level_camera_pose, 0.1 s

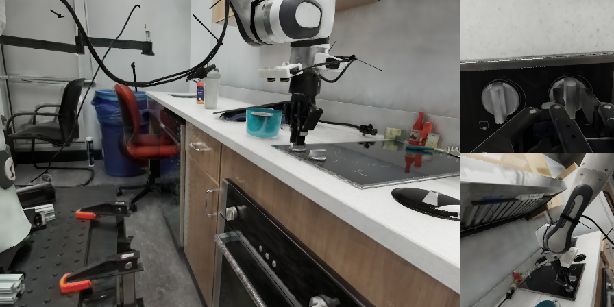R 180 141 679, -1 100 -1, -34 0 94, 25. Camera 170, 2 27 96, 100 -6 0
R545535420499600499466500594025

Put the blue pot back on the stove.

R546533420500600500466500594038
